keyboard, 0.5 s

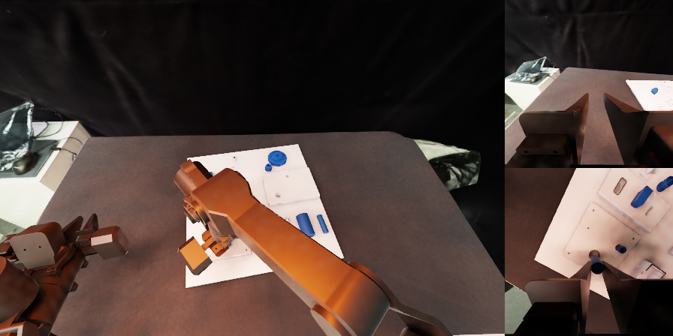R -57 495 154, -7 99 7, 74 0 67, 12. L -341 418 168, -20 31 93, 98 0 21, 23. Camera 556, 1 81 59, 100 -1 0

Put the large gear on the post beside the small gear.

R> a2 f5 w2 x6
